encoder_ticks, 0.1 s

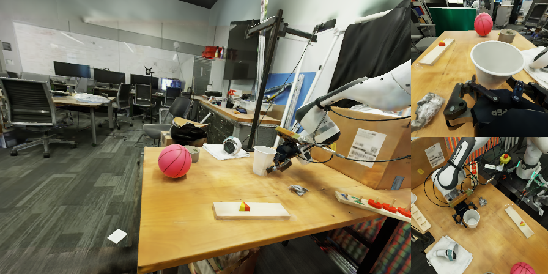R joints -26 39 18 -99 50 112 49, 638 84 29, 0 86 -52, 100 0 0, 81. Camera 91 535 330, 91 -30 -29, -28 -95 13
1755,2488,2250,919,2620,3327,2601,81

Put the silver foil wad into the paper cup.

1754,2485,2248,919,2618,3326,2603,81
